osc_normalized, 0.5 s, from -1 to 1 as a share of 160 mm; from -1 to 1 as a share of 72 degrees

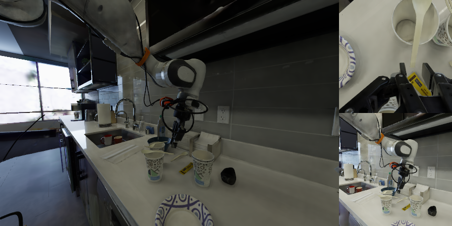R 533 -70 162, -18 21 -96, 67 74 4, 30. Camera 186 -359 340, 74 67 -10, 67 -74 0

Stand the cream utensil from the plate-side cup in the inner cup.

[0.023, 0.002, -0.086, 0.005, 0.034, -0.056, 0.32]
